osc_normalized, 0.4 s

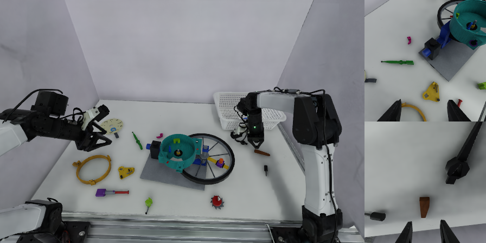R 380 -344 55, -8 -31 -95, 95 -30 2, 34. L 249 281 211, 44 -60 -67, -81 -59 -1, 48. Camera -174 11 666, 75 0 -66, 2 -100 2

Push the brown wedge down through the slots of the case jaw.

[-0.002, -0.003, -0.007, 0.000, 0.000, 0.000, 0.28, 0.000, 0.000, 0.000, 0.000, 0.000, 0.000, -0.01]
